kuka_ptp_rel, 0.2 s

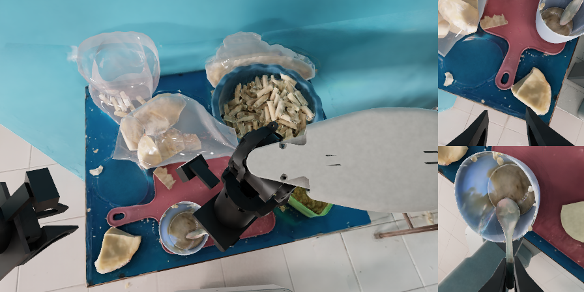R joints -64 -34 103 110 -133 -45 -46, 334 55 112, -23 26 -94, 61 -71 -35, 7. L joints -25 29 12 -125 -29 37 80, 357 291 154, 25 -42 -87, -86 -51 -1, 35. Camera 287 66 581, 40 -4 -91, -4 -100 3

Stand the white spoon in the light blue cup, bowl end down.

R: PTP_REL {A1 0.17, A2 0.21, A3 0.00, A4 0.01, A5 0.04, A6 0.20, A7 -0.19}
R: GRIP(2.5)
L: GRIP(36.4)
